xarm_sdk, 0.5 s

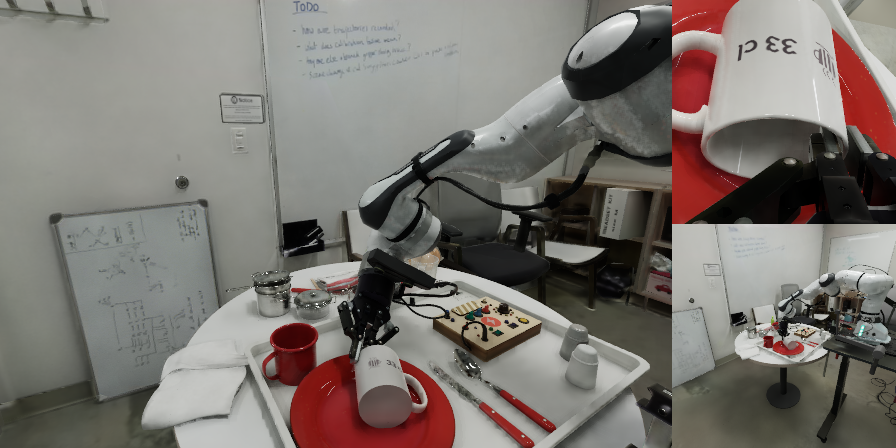R 546 220 68, -57 64 -51, 41 76 50, 7. Camera 127 485 445, 85 -46 -26, -48 -87 -3
arm.set_servo_cartesian([546.2, 219.6, 67.7, 135.8, -44.1, -174.3])
arm.set_gripper_position(74)

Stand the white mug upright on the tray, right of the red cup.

arm.set_servo_cartesian([545.9, 219.5, 143.3, 135.5, -44.4, -174.1])
arm.set_gripper_position(0)
